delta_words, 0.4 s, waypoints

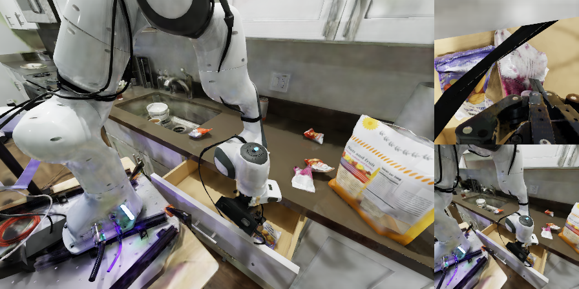R 111 603 370, 5 100 7, -71 -1 70, 0. Camera 481, 0 57 82, 100 0 0

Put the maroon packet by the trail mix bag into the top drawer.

R right 1 up 3 near 4 tipnear 1
